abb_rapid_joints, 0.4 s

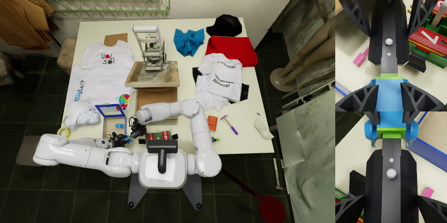R joints -4 -97 -29 -82 53 24 38, 233 207 118, -28 35 -89, 78 62 -1, 58. L joints 104 32 -30 -134 -53 -19 4, 175 282 133, 35 -45 -82, -79 -62 0, 30. Camera -15 -31 1343, 32 2 -95, 2 -100 -1
T_ROB_R: MoveAbsJ [-3.6,-96.5,-28.7,-81.9,52.7,23.7,37.8], vmax, fine, tool0;
T_ROB_R: g_MoveTo 57.5;
T_ROB_L: MoveAbsJ [104.4,32.1,-29.9,-133.6,-52.9,-19.2,3.8], vmax, fine, tool0;
T_ROB_L: g_MoveTo 29.8;

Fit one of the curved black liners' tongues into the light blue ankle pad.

T_ROB_R: MoveAbsJ [-4.1,-97.5,-28.3,-81.5,53.0,24.3,37.4], vmax, fine, tool0;
T_ROB_R: g_MoveTo 47.1;
T_ROB_L: MoveAbsJ [104.4,32.1,-30.0,-133.7,-52.9,-19.1,3.8], vmax, fine, tool0;
T_ROB_L: g_MoveTo 0.0;
